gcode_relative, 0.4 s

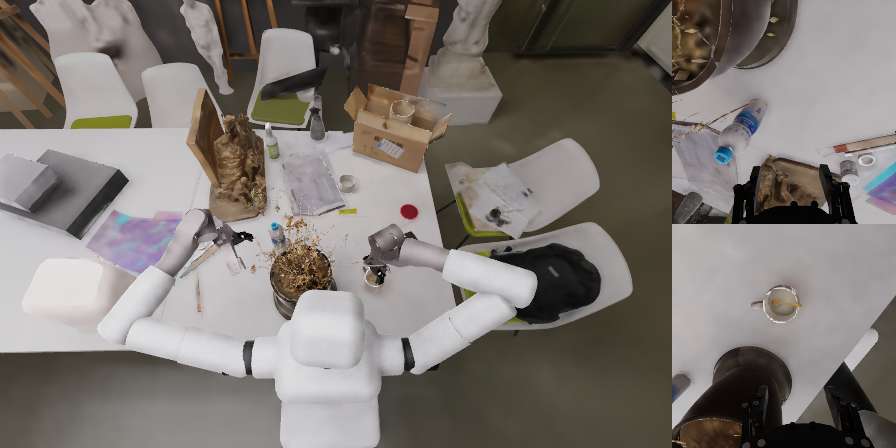R 285 -152 298, 4 5 -100, -88 -47 -6, 66. L 413 319 271, 22 -12 -97, -38 90 -20, 66. Camera -113 -5 1343, 49 -2 -87, -2 -100 1

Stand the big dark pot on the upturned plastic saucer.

T1 G91 G1 X-0.5 Y0.0 Z0.0
T2 G91 G1 X-0.2 Y1.1 Z-0.4 A0.4 B0.1 C-0.5 S65.9
